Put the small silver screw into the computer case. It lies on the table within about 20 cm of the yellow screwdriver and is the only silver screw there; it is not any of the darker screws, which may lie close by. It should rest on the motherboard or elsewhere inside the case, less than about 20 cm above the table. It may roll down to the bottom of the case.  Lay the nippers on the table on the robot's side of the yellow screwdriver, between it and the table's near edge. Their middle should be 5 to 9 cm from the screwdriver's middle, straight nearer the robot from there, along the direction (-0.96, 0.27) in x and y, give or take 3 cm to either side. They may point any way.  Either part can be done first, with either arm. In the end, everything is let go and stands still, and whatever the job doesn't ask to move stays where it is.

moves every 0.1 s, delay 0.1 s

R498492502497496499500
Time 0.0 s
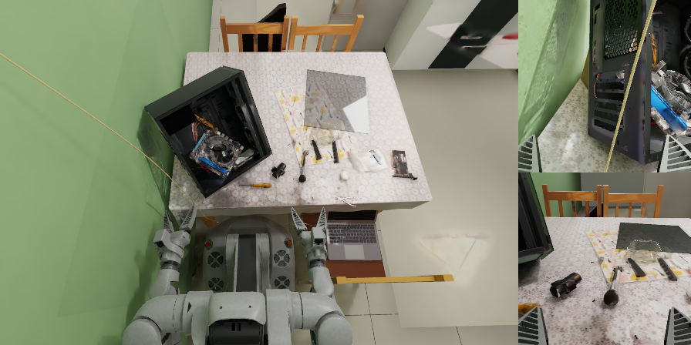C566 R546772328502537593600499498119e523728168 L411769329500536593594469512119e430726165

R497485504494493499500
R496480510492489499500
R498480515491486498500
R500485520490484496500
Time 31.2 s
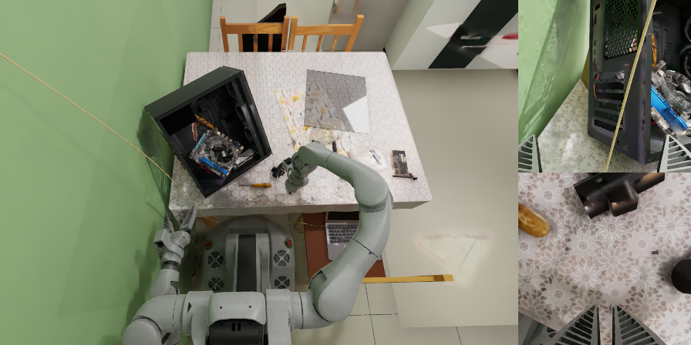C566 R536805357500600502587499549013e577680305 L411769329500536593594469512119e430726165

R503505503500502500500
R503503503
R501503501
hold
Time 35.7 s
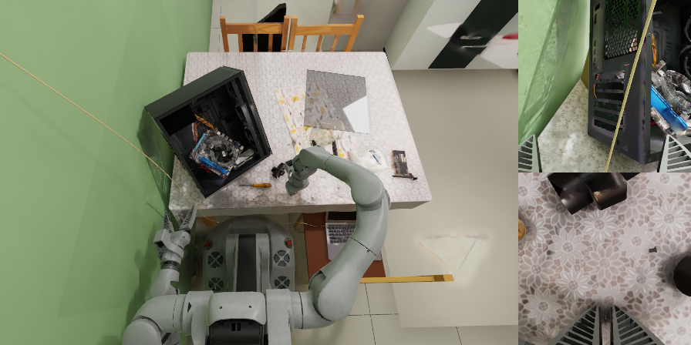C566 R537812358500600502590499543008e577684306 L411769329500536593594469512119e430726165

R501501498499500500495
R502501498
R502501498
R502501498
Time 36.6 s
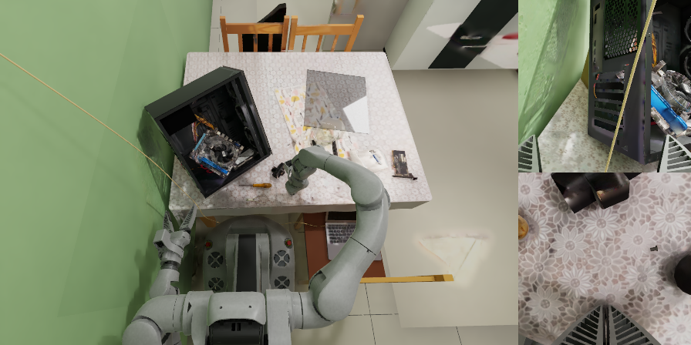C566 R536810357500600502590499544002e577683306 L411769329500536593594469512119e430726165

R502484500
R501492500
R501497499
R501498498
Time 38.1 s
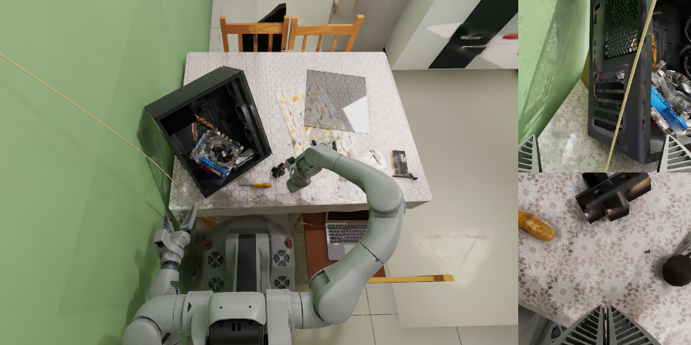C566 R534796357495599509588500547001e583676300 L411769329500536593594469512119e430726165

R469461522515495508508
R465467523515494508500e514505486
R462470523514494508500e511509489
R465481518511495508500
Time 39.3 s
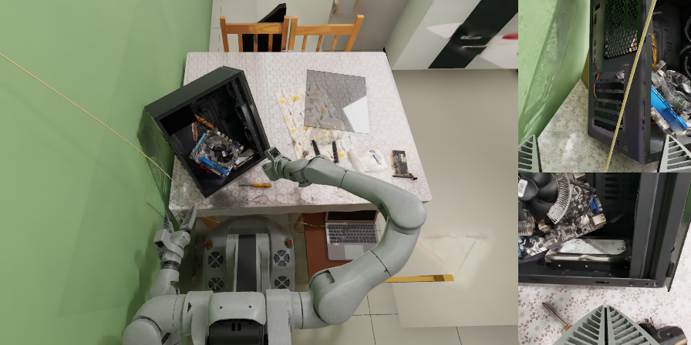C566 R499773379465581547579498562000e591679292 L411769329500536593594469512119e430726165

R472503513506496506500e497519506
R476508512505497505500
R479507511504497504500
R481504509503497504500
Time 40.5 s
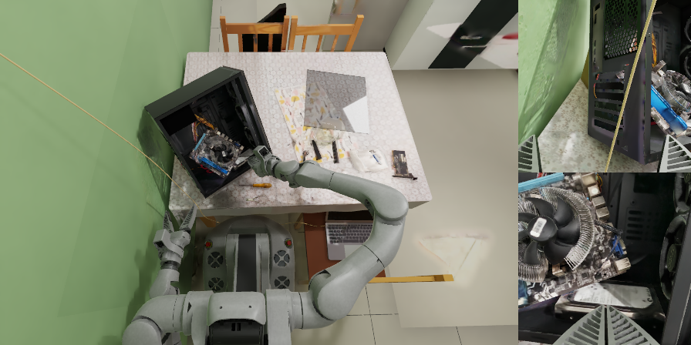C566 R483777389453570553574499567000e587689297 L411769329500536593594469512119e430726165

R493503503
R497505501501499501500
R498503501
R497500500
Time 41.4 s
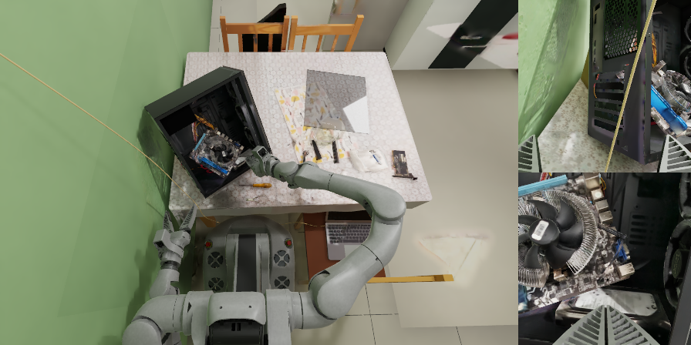C566 R481778390451568554573499568000e587691297 L411769329500536593594469512119e430726165

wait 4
R505490495498496499500
R510481489497491497500
R520474489497487495500
R524474487496485493500
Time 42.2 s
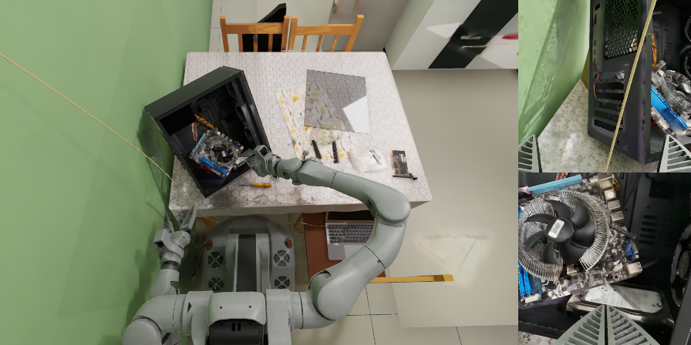C566 R482774386447571546566500575000e588688296 L411769329500536593594469512119e430726165

R527480487496484492500
R526484488496484492500
R525490488496484492514
R524492489497484492513e495491504
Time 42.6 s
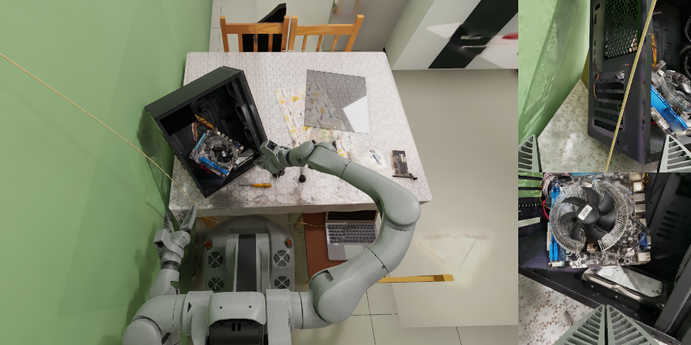C566 R491767380445579529546499589002e588680295 L411769329500536593594469512119e430726165

R523495488497484491509e494494505
R522497488497484491500
R521501488497484491500
R521501489498483491500
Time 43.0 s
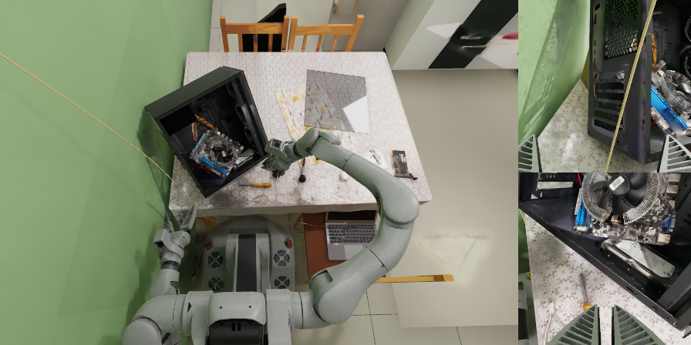C566 R500766375451586513524499597012e586677297 L411769329500536593594469512119e430726165

R520502490499483491500
R520503490500483491500
R520506490501483491500
R520508490501483491500
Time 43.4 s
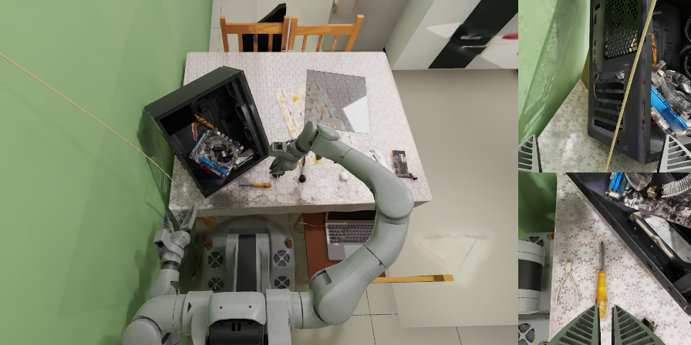C566 R509768370461592500499499600012e583674299 L411769329500536593594469512119e430726165

R520510489501483491500
R520511490501483491500
R520514490502483491500
R521516490503483491500
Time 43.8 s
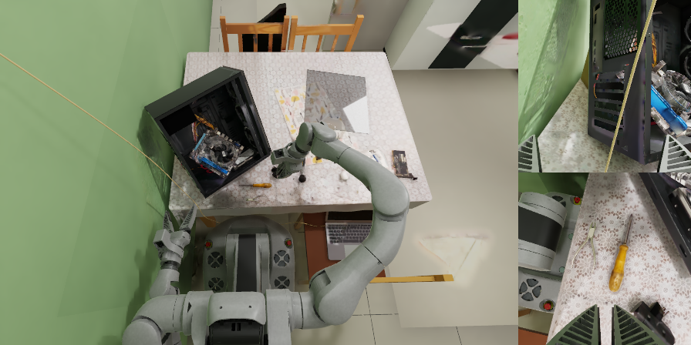C566 R517773366474596494475499597012e582673300 L411769329500536593594469512119e430726165

R520520488503483492500
R520522489504483492500
R518526490504484492500
R516528491504486493500
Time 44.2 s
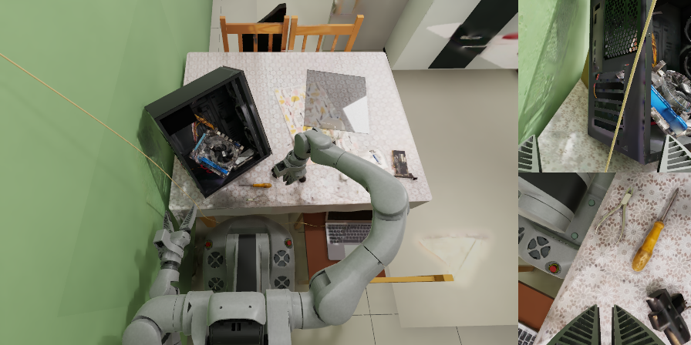C566 R525782362488599494452499588012e583673300 L411769329500536593594469512119e430726165

R511522493503490496500
R508525494502492497500
R508529495502493497500e498503502
R507529493501494497500e498503503
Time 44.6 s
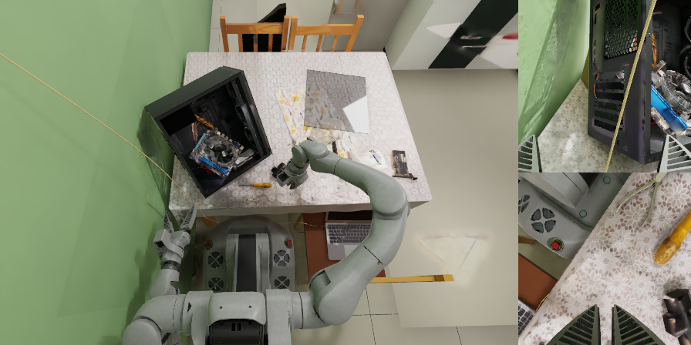C566 R530792360495600498440499580012e583674299 L411769329500536593594469512119e430726165

R505522495501495498500
R503516496501497499500
R502514497
R502513498500499499500
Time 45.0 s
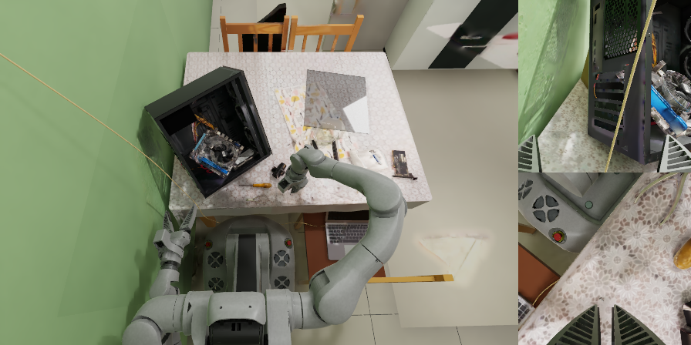C566 R532800359497600499435499576012e583676300 L411769329500536593594469512119e430726165

R503513498
R502510499
R503509500
R503508500
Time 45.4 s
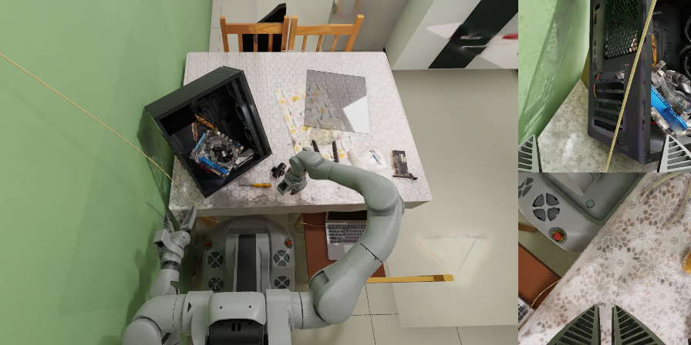C566 R532804358498600499435499576012e582678301 L411769329500536593594469512119e430726165

R503508500500499500500
R502507500
R502507499
R502505499
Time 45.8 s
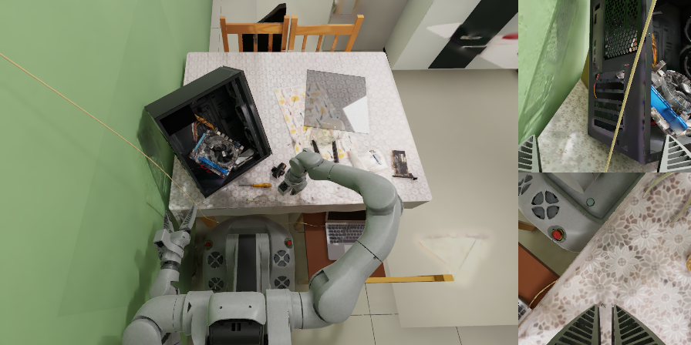C566 R532806359498600499434499575012e582679301 L411769329500536593594469512119e430726165

R502503499
R501502500
R501502500
hold
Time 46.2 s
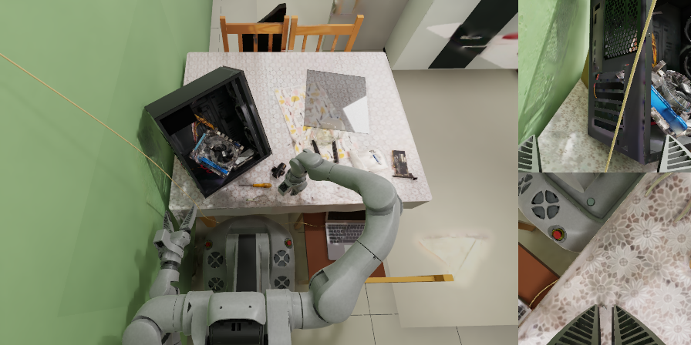C566 R532807359498600499434499575012e582679301 L411769329500536593594469512119e430726165

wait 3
R500501499500492500500
R500502499500485500500
R499502499500482500500
R499502499500481500500
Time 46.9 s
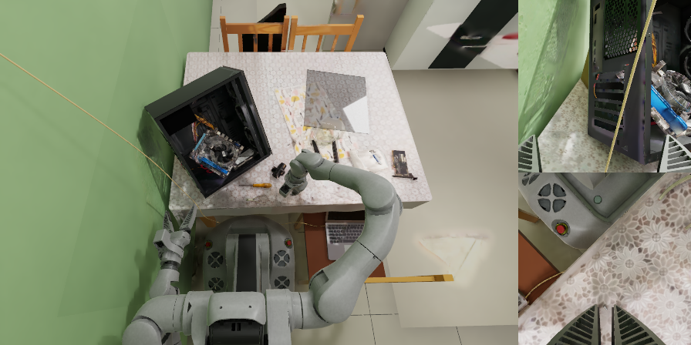C566 R533807358498600499424499565012e582679301 L411769329500536593594469512119e430726165

R499502499500481500500
R500502498500481500500
R500502498500481500500
R499502498499481500500e499507502
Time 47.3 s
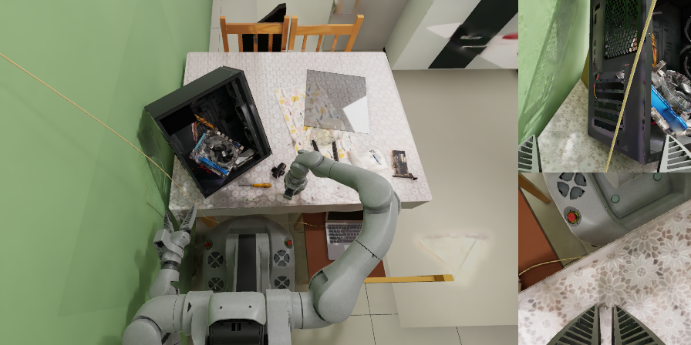C566 R532808358499600500409499542012e581679302 L411769329500536593594469512119e430726165

R499503499499481500500e498508503
R499503498499482500500
R498503499500489501500
R497503500500496501500
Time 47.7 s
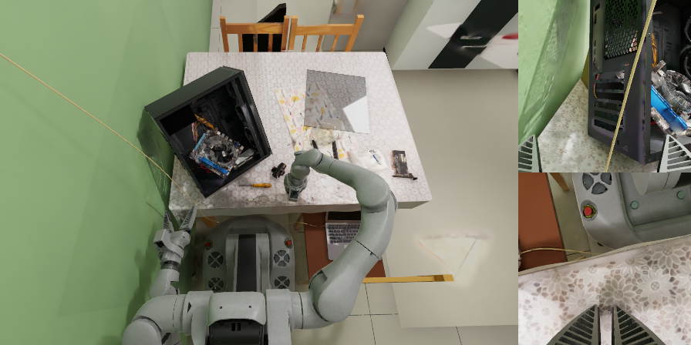C566 R533810357499600498402500519012e580681303 L411769329500536593594469512119e430726165

R498503501
R498502501
R497502501
R498501502
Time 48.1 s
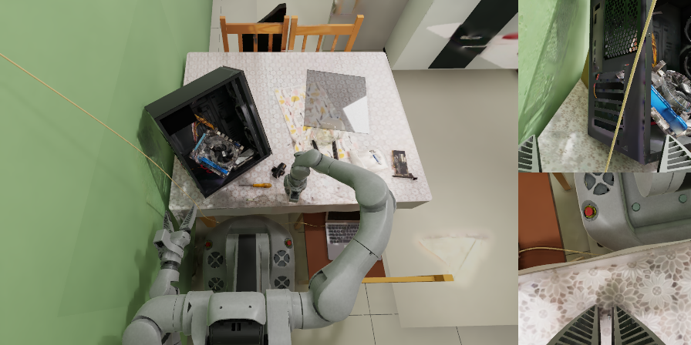C566 R533811357499600498401499517012e580682304 L411769329500536593594469512119e430726165

R498501502
R498500503
R498501503
R498501503
R498501503
R498501503
R498501503
R498501503
R498501503
R498501503
R498501503
R498501503
R498501503
R498501503
R498501503
R498501503
R498501503
R498501503
R498501503501501500495
R498501503501501500495
R499501503501500500495
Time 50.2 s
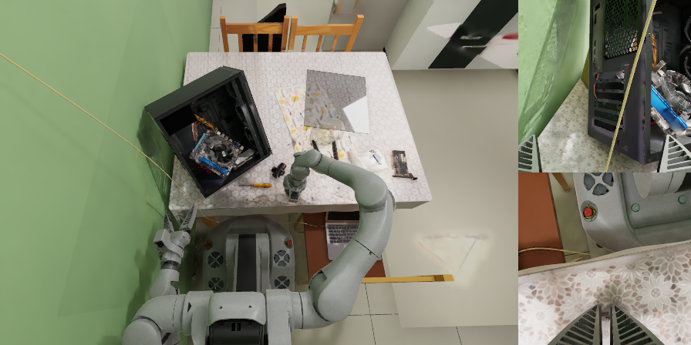C566 R532812357499600498401499517007e580682304 L411769329500536593594469512119e430726165

R499499502501500500495
R499499501
R499497501
R499497501
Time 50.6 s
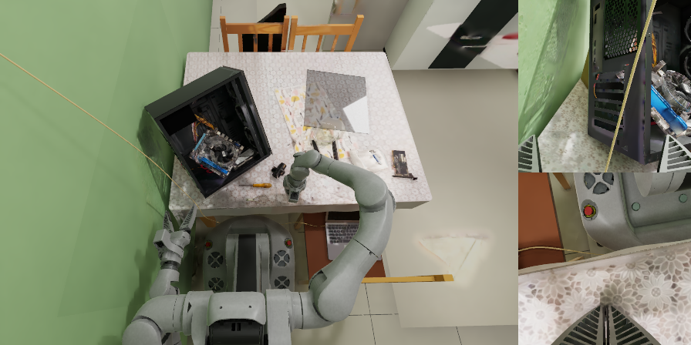C566 R532812357499600498401499516002e580682304 L411769329500536593594469512119e430726165

R499493501500500500508
R500488502
R500481502
R499476502
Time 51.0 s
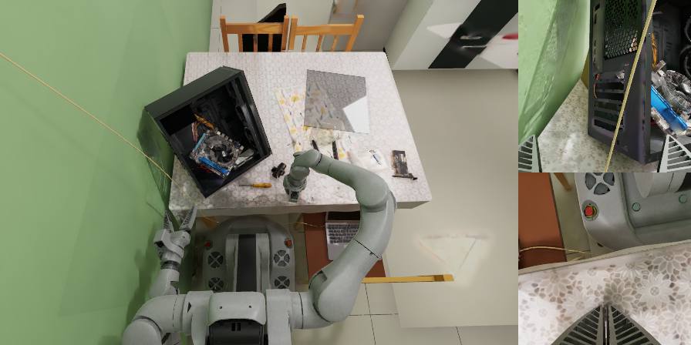C566 R532809357499600498401500516002e580681303 L411769329500536593594469512119e430726165

R499483502
R499492502
R498496501
R498497500
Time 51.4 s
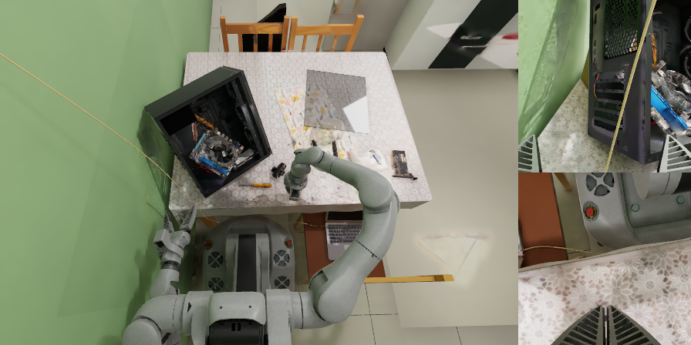C566 R532805357499600498401500516002e580679303 L411769329500536593594469512119e430726165

R499498500
hold
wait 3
R499496501499505501500
R499492501499510501500
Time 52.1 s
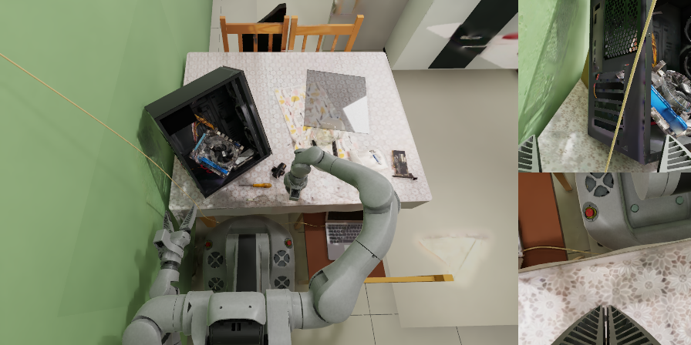C566 R532804356499600498402499518002e581678302 L411769329500536593594469512119e430726165

R499487504499515500500
R498485503498517501500
R497484505497518501500
R496484506497519501500
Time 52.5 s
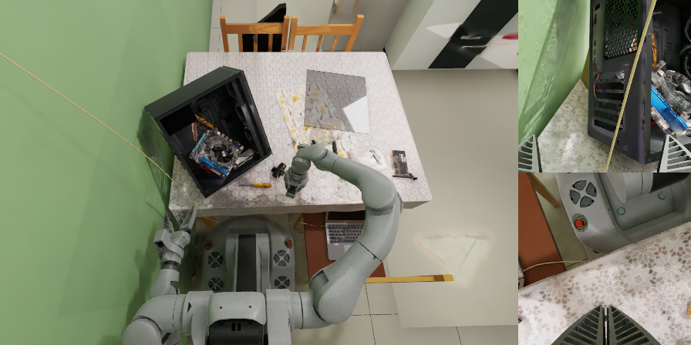C566 R531800356497600494407499538002e581677302 L411769329500536593594469512119e430726165

R495485508497519502500
R493485508497518502500
R492486508497518502500
R491486508497518503500
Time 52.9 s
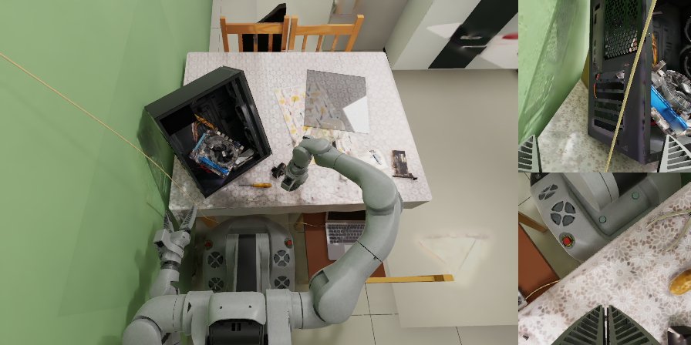C566 R528793358492599490421499561002e581676302 L411769329500536593594469512119e430726165

R491487509497518504500
R490487509497519504500
R489488509497519504500
R488488510497518504500
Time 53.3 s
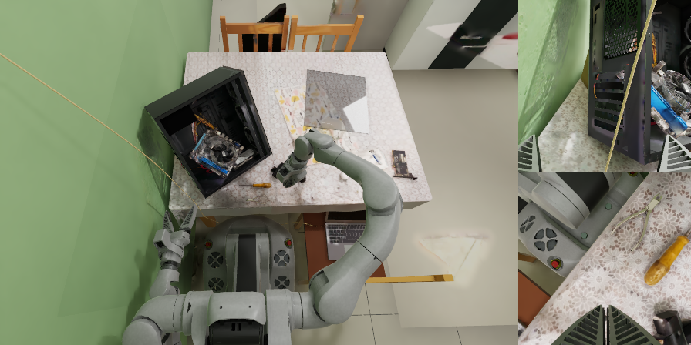C566 R524788361483598489439499580002e581676302 L411769329500536593594469512119e430726165

R488488511497518505500
R487489510497518505500
R486491510498518505500e500495499
R485491511498518506500e500495499
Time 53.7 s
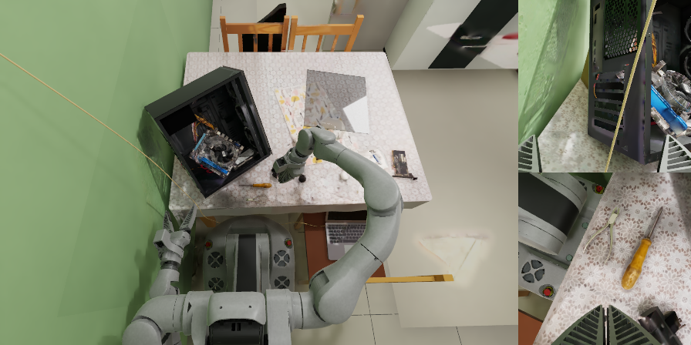C566 R518783365473596490462499592002e581676302 L411769329500536593594469512119e430726165

R485491512499518506500
R485492513499518506500
R483491513499518506500
R483492513500518507500
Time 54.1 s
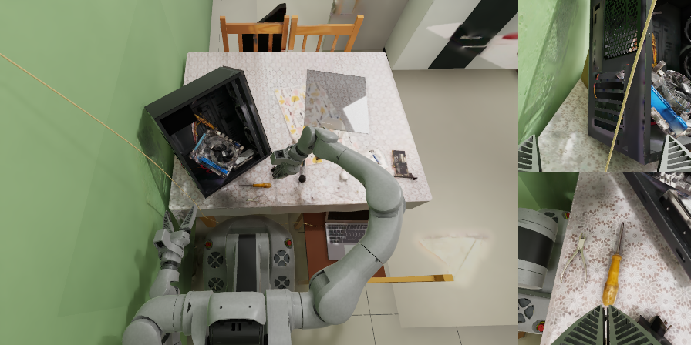C566 R511779369462592495487499599002e582675301 L411769329500536593594469512119e430726165

R483493513501518507500
R483493513501517507500
R482494514501517507500
R481495514501518507500
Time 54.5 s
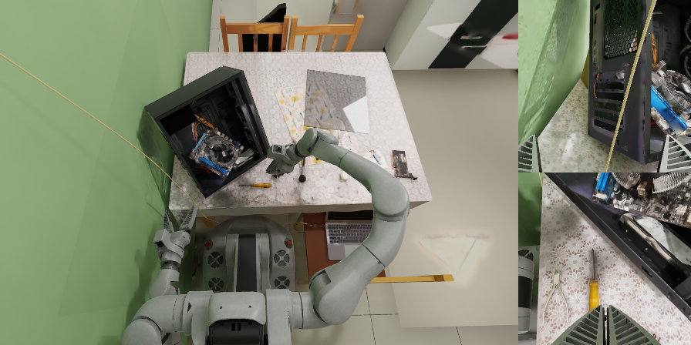C566 R503775374452588507512499599002e584676299 L411769329500536593594469512119e430726165

R481499512501518507500e508515495
R482501512502517507500e508518495
R484506510501517507500
R482505511502517507500
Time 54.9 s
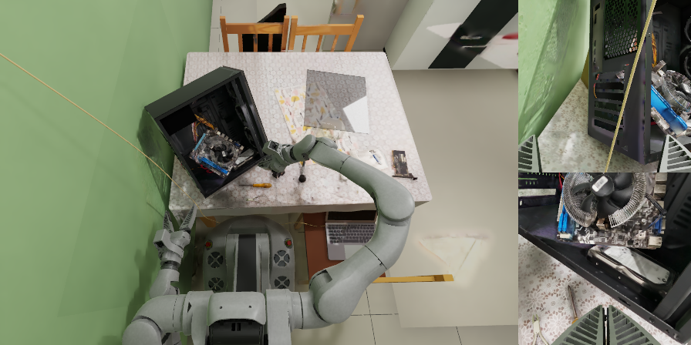C566 R494772380446581523537498593002e586680297 L411769329500536593594469512119e430726165

R481505513503517507500
R482507511503516506500
R488507506502510503500
R490507505502508503500
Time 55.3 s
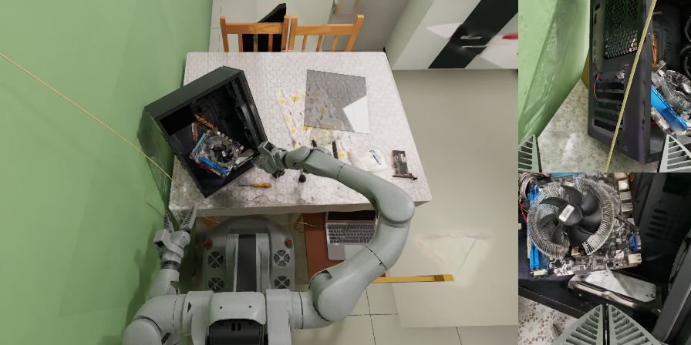C566 R487773386446575538557499582002e588685296 L411769329500536593594469512119e430726165

R489507508503509504500
R489508507502509503500
R491507505501507502500
R493504502501504502500e499512501
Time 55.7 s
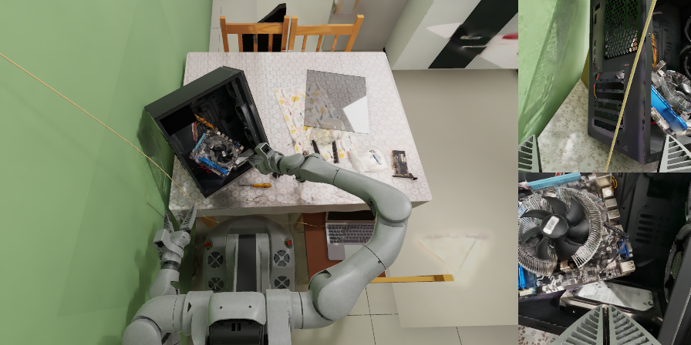C566 R484775389448572547566499575002e588688297 L411769329500536593594469512119e430726165

R495505501501503501500e500512500
R499510501500503501500
R498509501500503501500
R496506503501504501500
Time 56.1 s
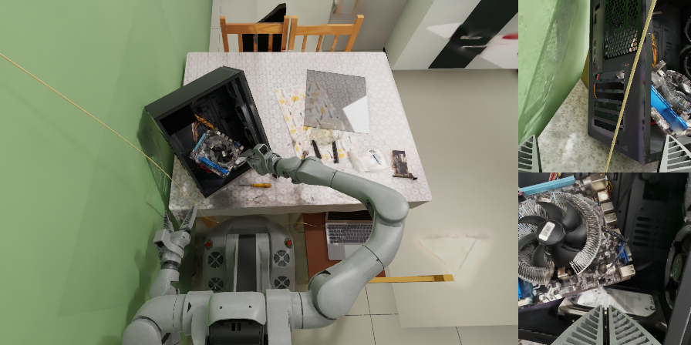C566 R482776390449570550570499572002e587691297 L411769329500536593594469512119e430726165

R496505503501503501500
R495506502501503501500
R497505501
R497503499
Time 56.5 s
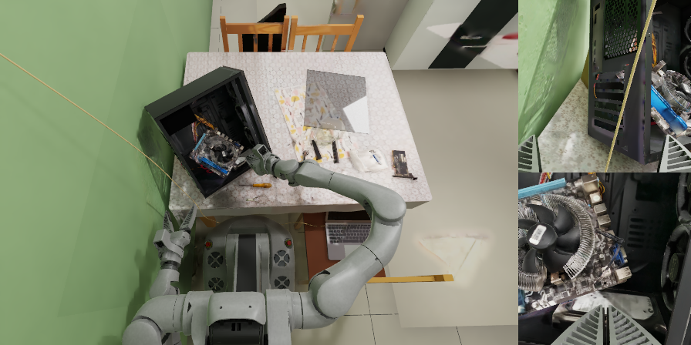C566 R481777391451568554573499568002e587693298 L411769329500536593594469512119e430726165

R499502499
hold
hold
hold
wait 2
